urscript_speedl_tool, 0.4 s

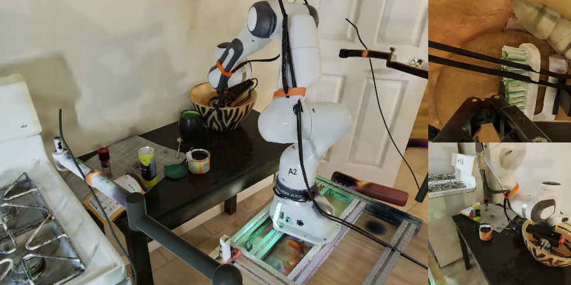R 49 794 1550, 1 98 19, -60 16 -78, 61. Camera 859, 0 52 85, 100 0 0

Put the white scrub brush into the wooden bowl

speedl(in_tool([-0.002, 0.000, 0.001, 0.01, 0.00, 0.00]), a=5)
rq_move(194)
